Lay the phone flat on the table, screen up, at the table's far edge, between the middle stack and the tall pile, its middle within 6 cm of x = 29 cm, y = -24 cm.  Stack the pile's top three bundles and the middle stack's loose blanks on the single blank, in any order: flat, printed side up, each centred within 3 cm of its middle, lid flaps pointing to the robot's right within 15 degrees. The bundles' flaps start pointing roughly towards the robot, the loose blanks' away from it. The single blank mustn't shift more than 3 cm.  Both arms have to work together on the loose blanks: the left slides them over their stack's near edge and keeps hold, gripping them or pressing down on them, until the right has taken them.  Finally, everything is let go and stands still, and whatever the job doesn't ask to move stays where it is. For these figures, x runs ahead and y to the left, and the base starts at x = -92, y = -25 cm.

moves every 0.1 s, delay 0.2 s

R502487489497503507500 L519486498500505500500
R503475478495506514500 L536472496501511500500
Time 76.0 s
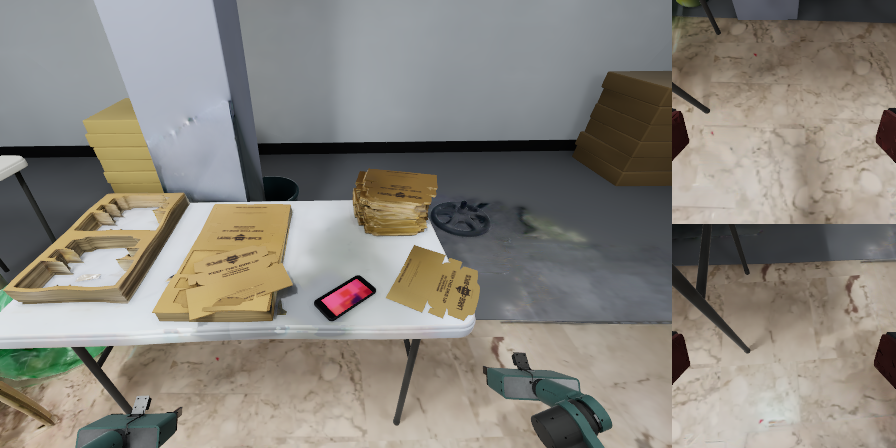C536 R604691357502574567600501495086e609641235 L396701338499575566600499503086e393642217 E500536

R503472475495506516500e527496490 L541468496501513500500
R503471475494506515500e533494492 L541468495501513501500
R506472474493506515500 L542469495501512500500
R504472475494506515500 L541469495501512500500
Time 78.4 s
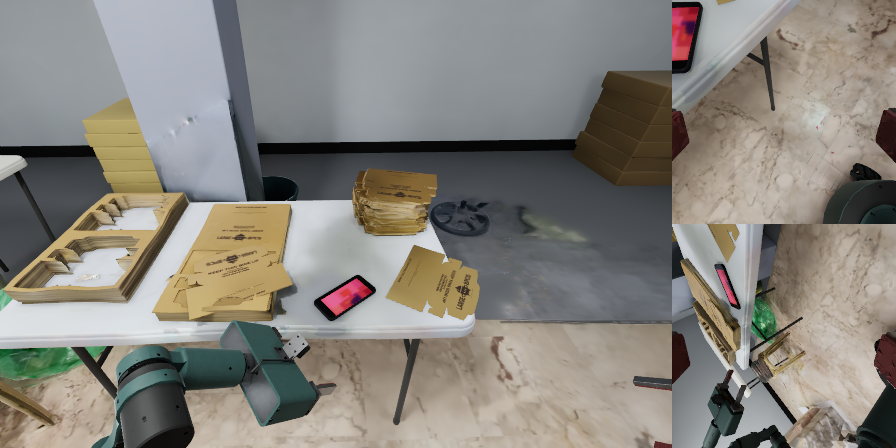C536 R613626304438561549524574437086e633635226 L491633326558570542559499420086e418637258 E500536

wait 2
B505500500
B510500500
B515500500
B518500500
B518500501
B518500501
B518499501
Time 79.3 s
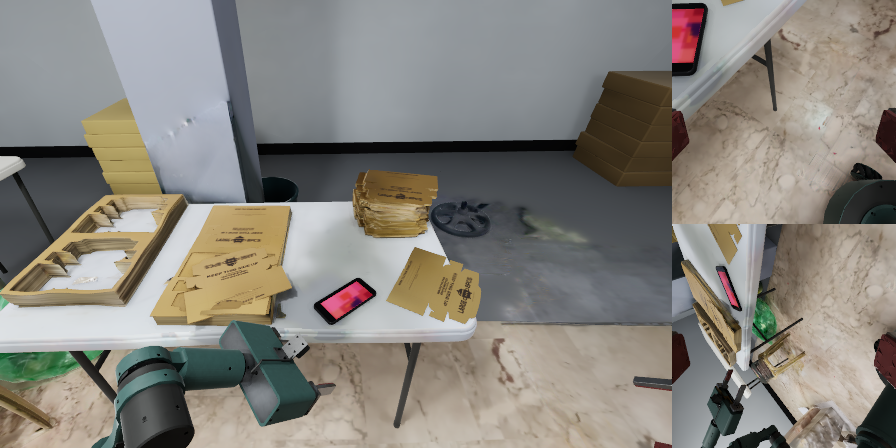C536 R614627308437561548525574438086e635636229 L492634329557570542560499420086e419638260 E500536

B518499501
B519499501
B519499501
B519499500
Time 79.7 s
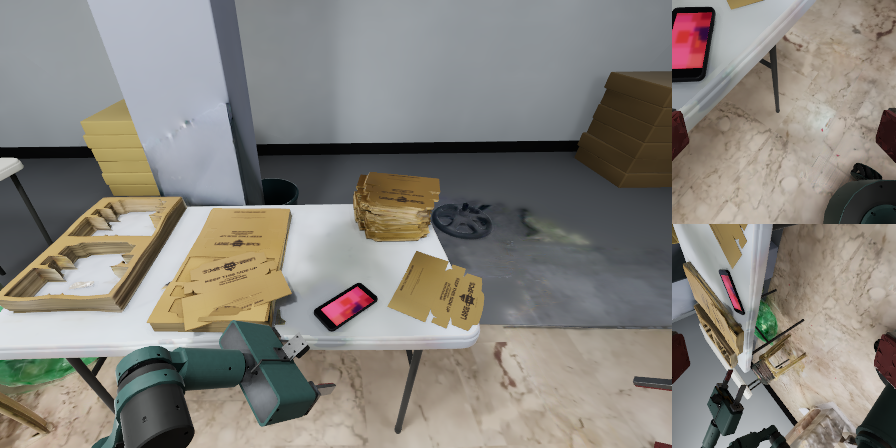C535 R613627306438561549524574438086e633636228 L491634328558570542560499420086e418638260 E500536

B518499500
B518499501
B518499501
B518499501
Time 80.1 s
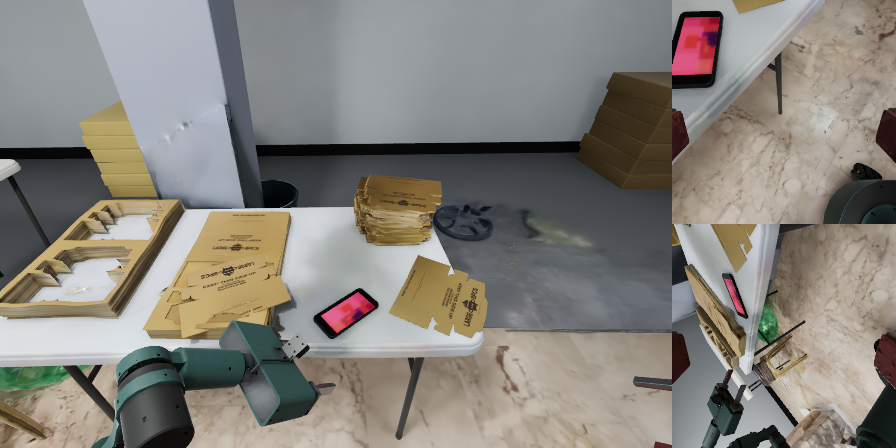C536 R613623306438561549524574437086e633632227 L491630328558570542559499420086e418634260 E500536

B519499501
B519499501
B519499500
B518499500
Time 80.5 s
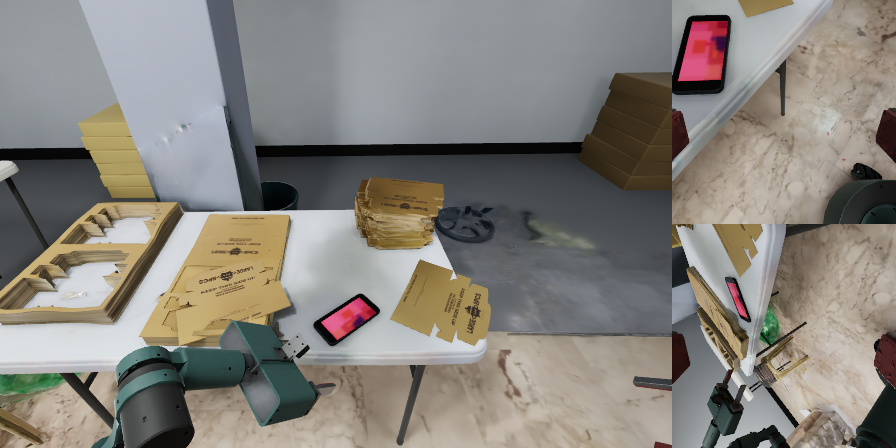C536 R612625304438561549524574437086e632634225 L490632326558570542559499420086e416636258 E500536

B518499501
B518499501
B518498501
B519498501
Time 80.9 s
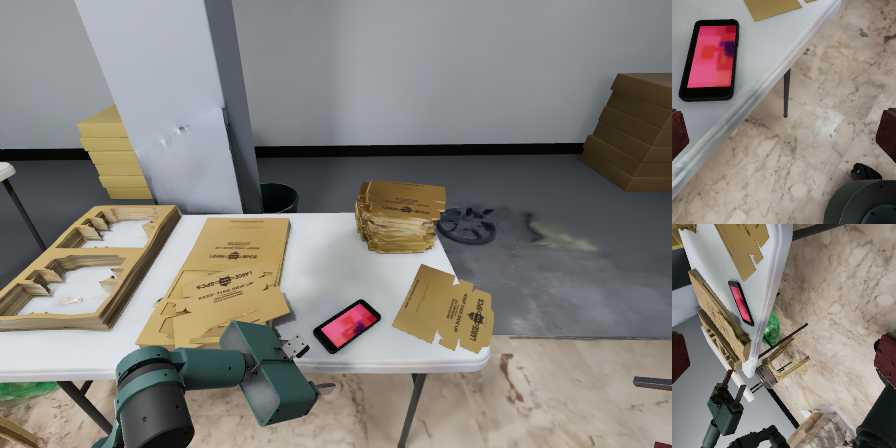C536 R614626308438561548524574438086e635635229 L492633330557570542560499420086e419637261 E500536

B519498500
B519499500
B518499501
B518499501
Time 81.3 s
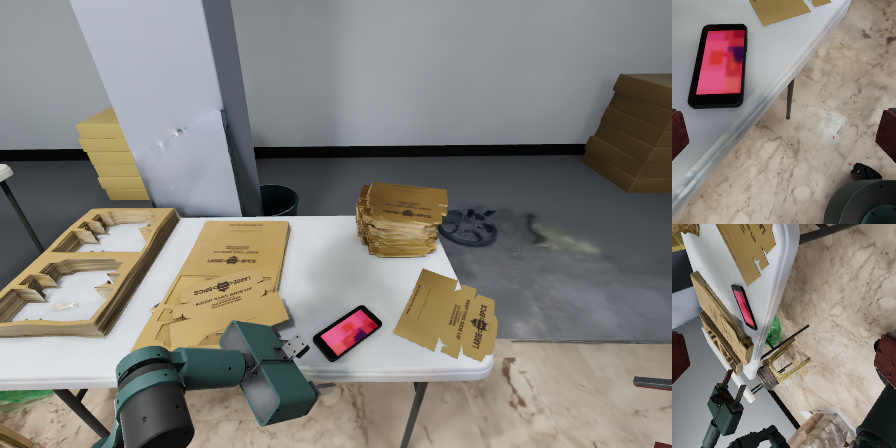C536 R612624306438561549524574437086e632633227 L490631329558570542559499419086e417635260 E500536

B518499501
B518499501
B519499501
B519499501
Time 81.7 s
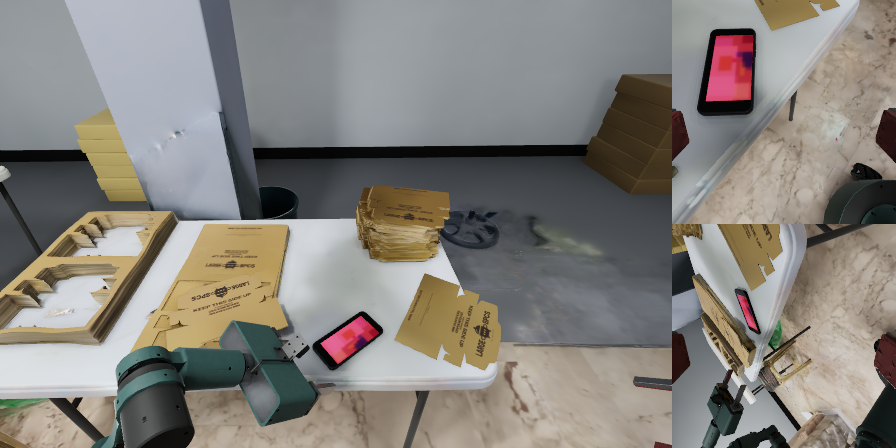C536 R610624307438561549524574437086e630633229 L488631330558570542560499420086e415635261 E500536

B519499501
B518499501
B518499500
B518499500
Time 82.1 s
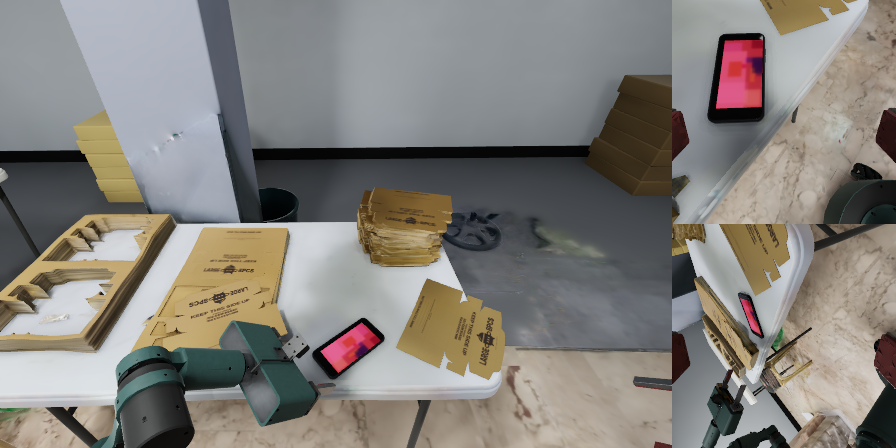C536 R614626305437561548525574438086e634635227 L491633327557570542560499420086e418637258 E500536

B518499501
B519499501
B519498501
B519498501
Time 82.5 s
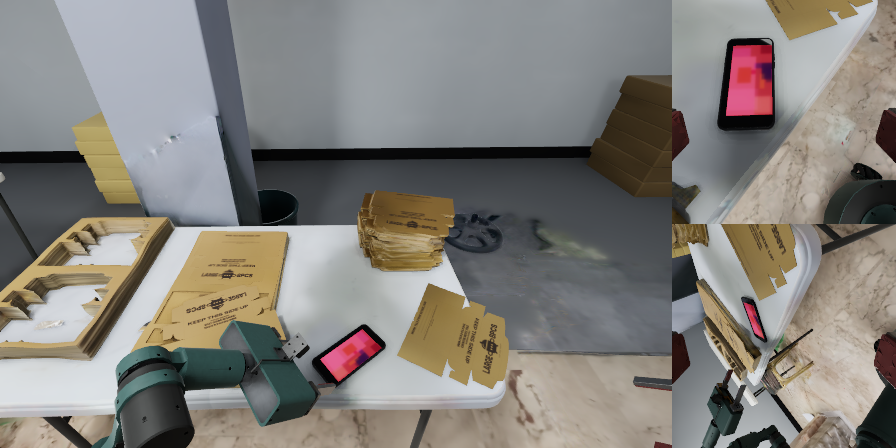C537 R614628301438561549524574437086e633637222 L492635324558570541559499419086e418639257 E500536

B518498501
B518499501
B518499500
B518499500
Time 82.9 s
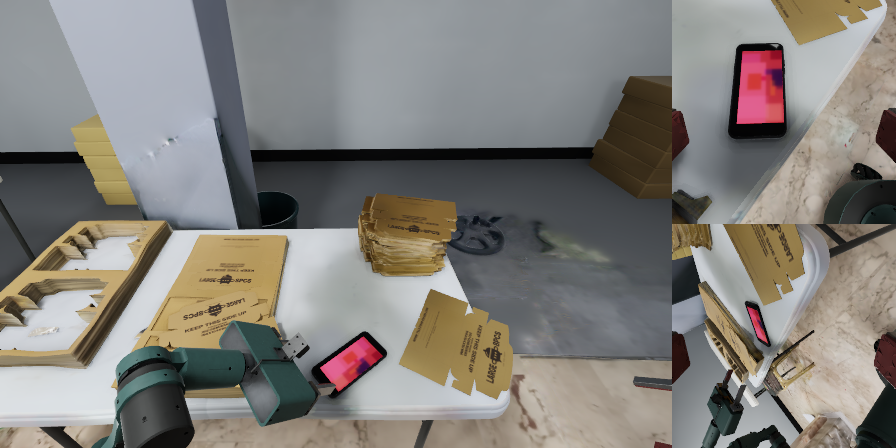C536 R614625305437561548525574438086e635634227 L492632326557570543560499420086e419636257 E500536

B519499501
B519499501
B519499501
B518499501
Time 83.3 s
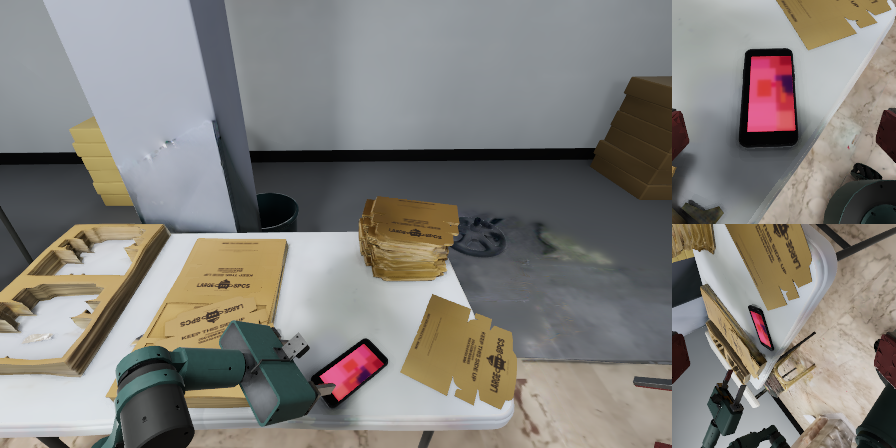C535 R617620305437561548525574438086e638629226 L495627326557570543560499420086e422631257 E500536

B518499501
B518499501
B518499500
B519499500
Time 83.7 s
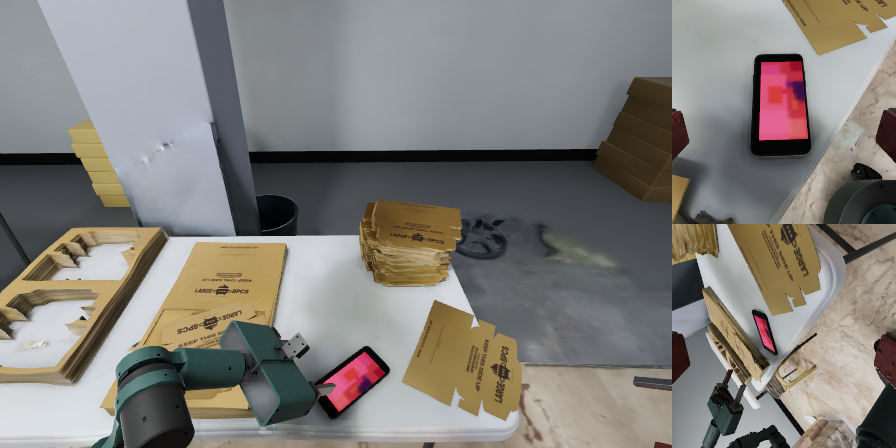C536 R612625307438561549524574438086e633634228 L490632329558570542560499420086e417636260 E500536

B519499501
B519499501
B519499501
B518499501
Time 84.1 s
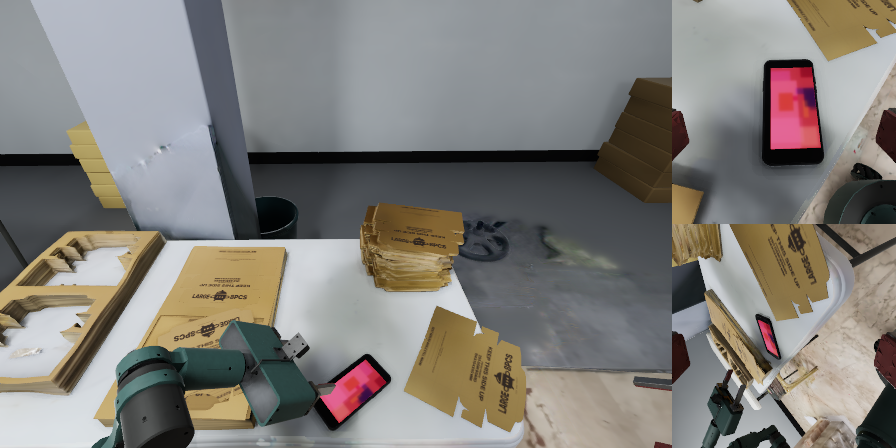C536 R609626304438561549524574437086e629635225 L487633327558570542559499419086e413636259 E500536

B518499501
B518499501
B518499500
B518499500
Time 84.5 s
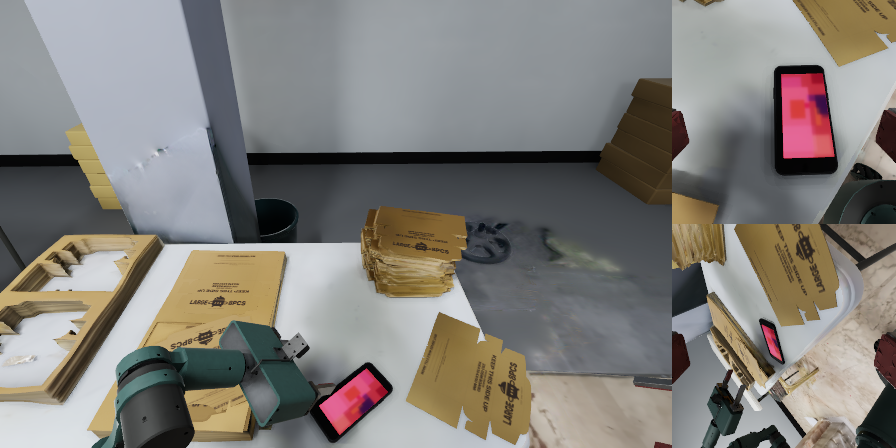C536 R612625308438561549524574437086e632634230 L490631331558570542559499419086e417635263 E500536

B518499501
B519499501
B519499501
B519499501
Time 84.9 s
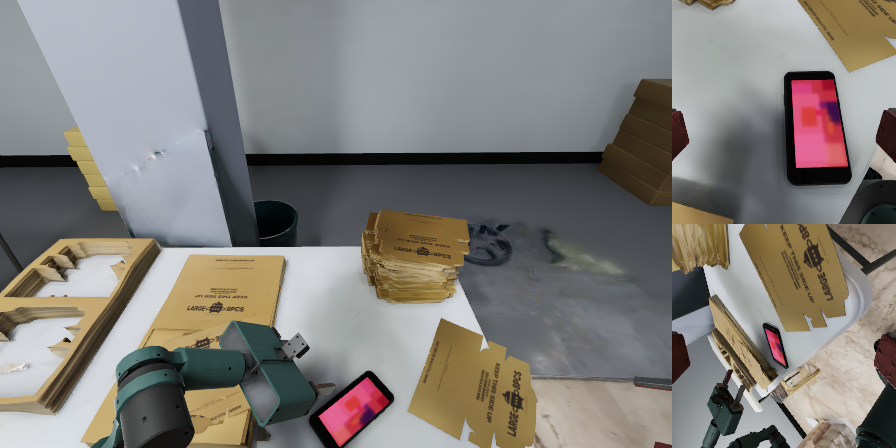C536 R611626305438561549524574438086e632635227 L489633327558570542560499420086e416637259 E500536

B519499501
B518499501
B518499501
B518499500
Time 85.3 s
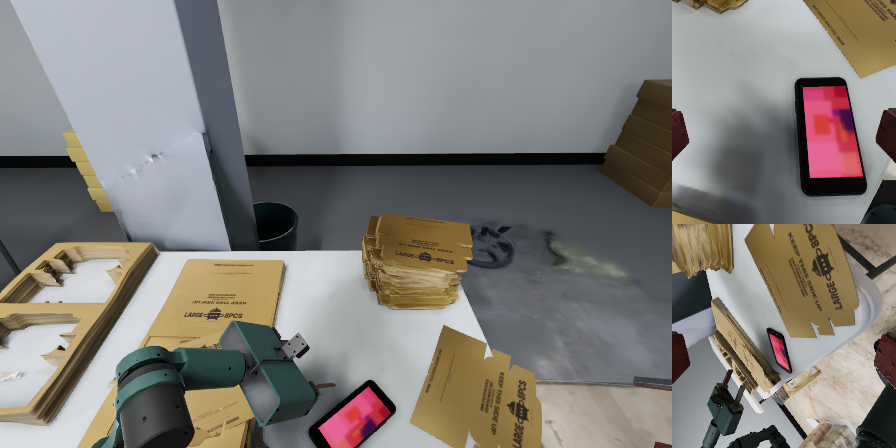C536 R617625306438561549524574437086e636634227 L495632330558570541559499419086e421636262 E500536

B518499500
B519499501
B519499501
B519499501
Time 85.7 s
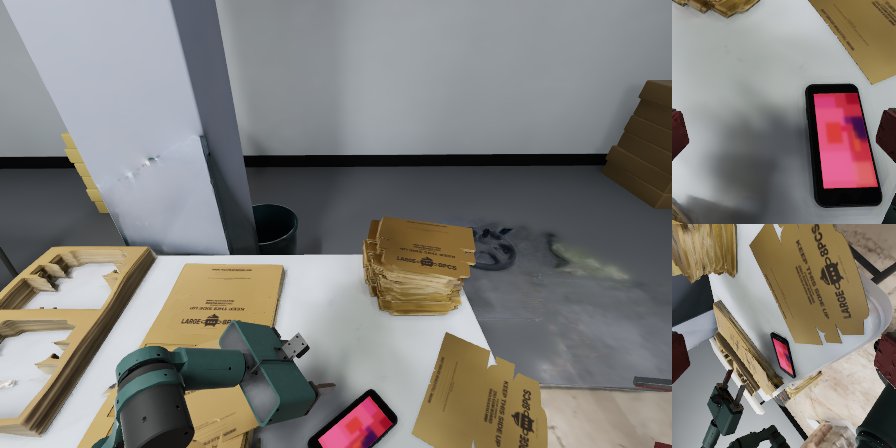C536 R612625306438561549524574437086e632634228 L489632329558570542559499420086e416636260 E500536

B518499501
B518499501
B518499501
B518499500
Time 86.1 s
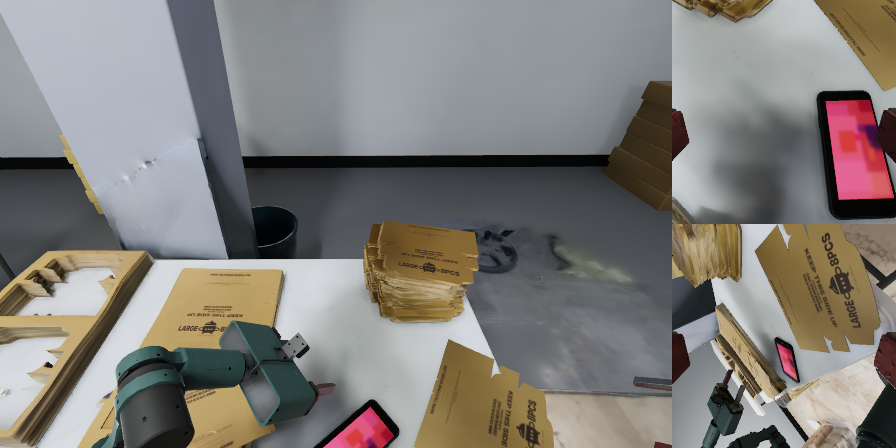C536 R612627307438561549524574437086e632636229 L490634330558570542559499420086e417638262 E500536

B519499500
B519499501
B519499501
B518499501
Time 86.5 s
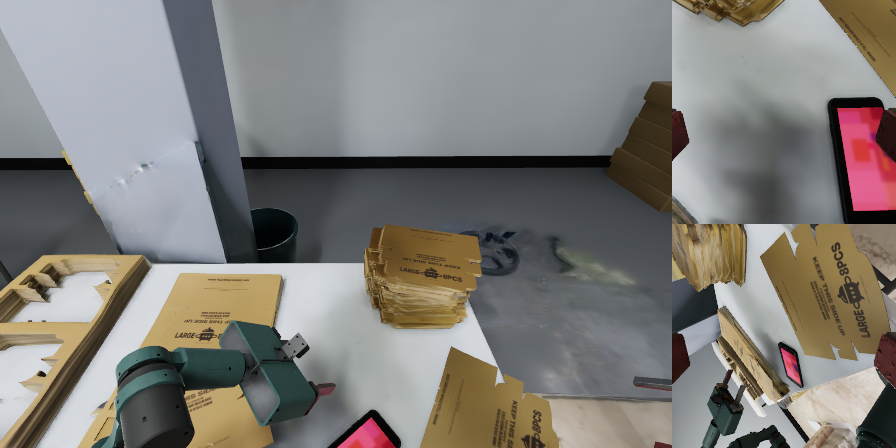C537 R613627304438561549524574437086e633636226 L491634327558570542559499419086e418638259 E500536

B518499501
B518499501
B518499500
B519499501
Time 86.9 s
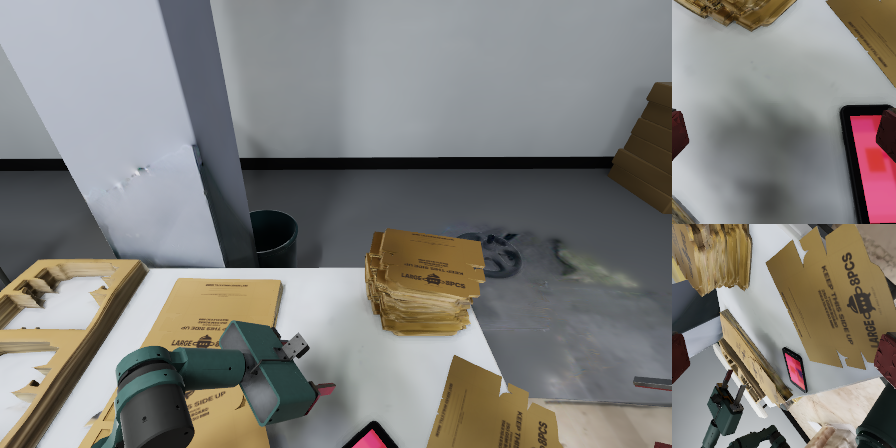C536 R610622303438561549524574438086e630631225 L488628326558570542560499420086e414632257 E500536

B519499501
B519499501
B513499500
B508499500
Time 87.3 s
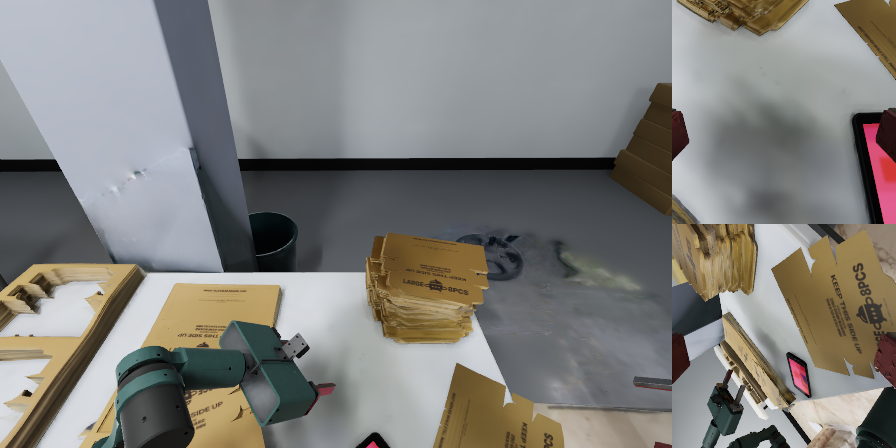C536 R615626302439561550523574437086e633635223 L493633327558570541558499418086e419637260 E500536

hold
hold
hold
hold
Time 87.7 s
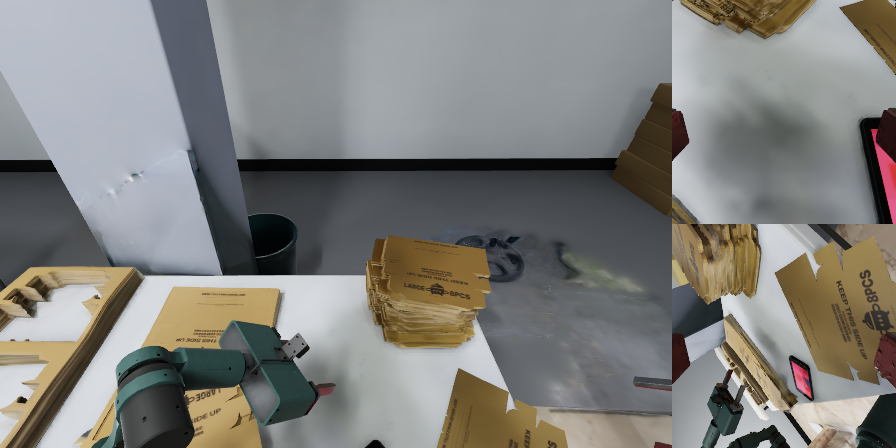C536 R614625303438561549524574437086e634634225 L492632326558570542559499419086e419637256 E500536

L501503497e502502495
L506513491499500499500e506506482
L513525483e511510465
L518535474498499499500e515511449
L520539466498499498500e517509437
L520540460e519503429
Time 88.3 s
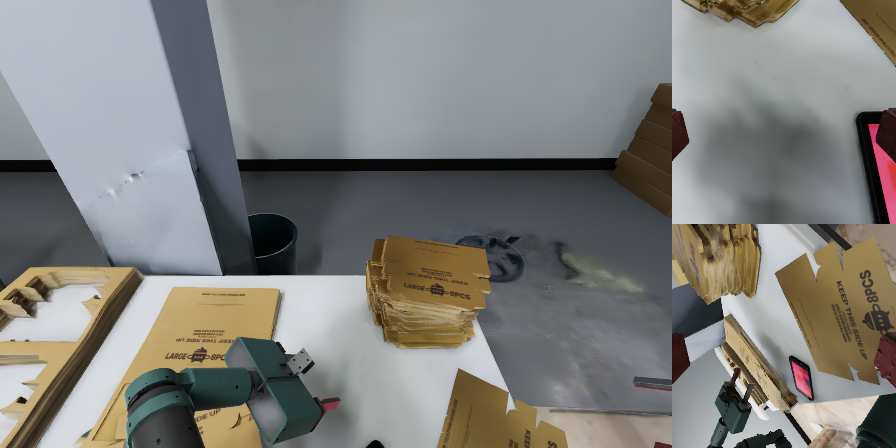C536 R614625303438561549524574437086e634634225 L496642320558570542560498420086e422639243 E500536

L519538457e520496427
L517533456499500501500e519489431
L515526458e518484438
L512520463500500501500e515482447
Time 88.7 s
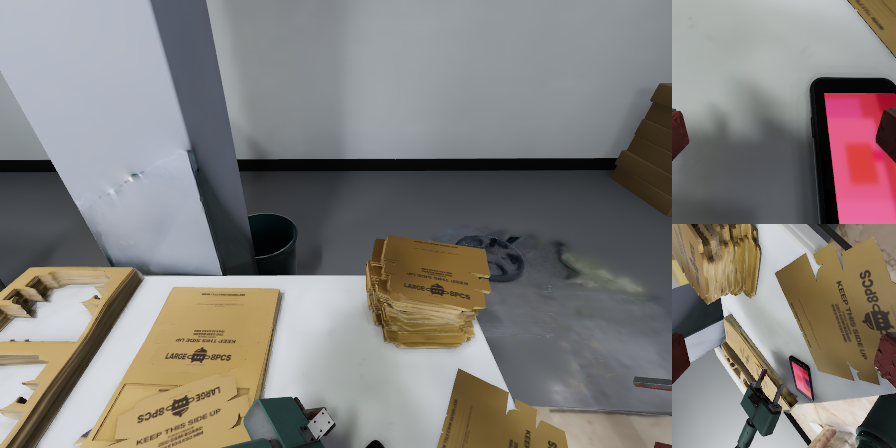C536 R614625303438561549524574437086e634634225 L504657303558570542560498420086e430638216 E500536

L508514471500500502500e511484460
L505507483e507489477
L502503493e502496491
hold
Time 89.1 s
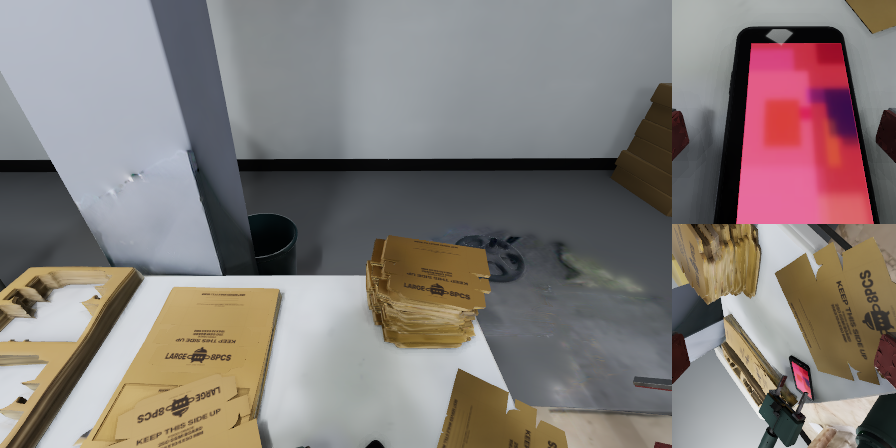C536 R614625303438561549524574437086e634634225 L508663291557571542560499420086e435633199 E500536

hold
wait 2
L500503500
L500507501
L501508500
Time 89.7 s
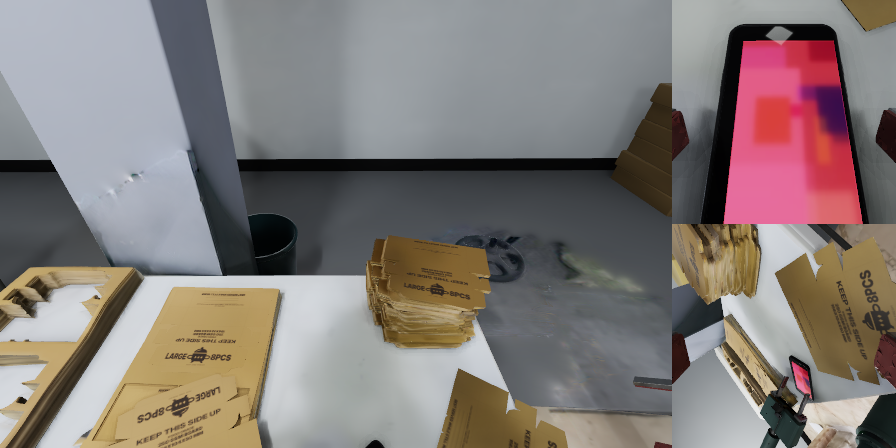C536 R614625303438561549524574437086e634634225 L508663291557571542560499420086e435632197 E500536

L501508500501499500500e507493491
L500508500e509492490
L500509498
L500508499
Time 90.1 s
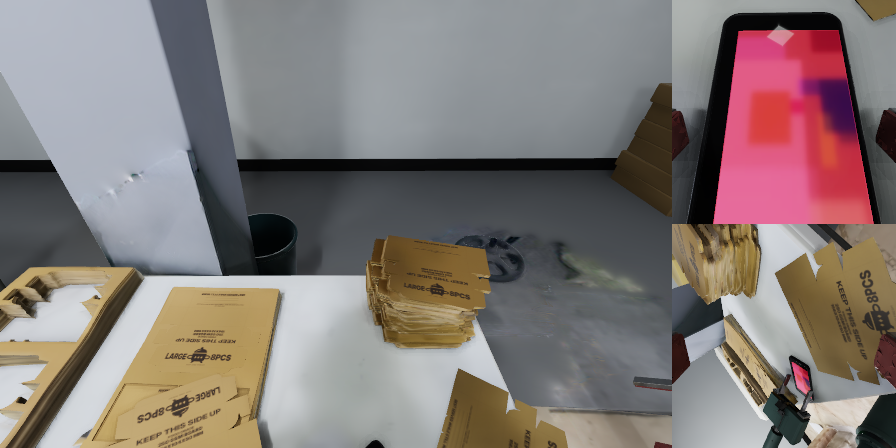C536 R614625303438561549524574437086e634634225 L508667291556570543561500421086e436631195 E500536

L500507500
L500504500499500500480e505496497
L500501500499500500480e506496497
L500501499500500499487
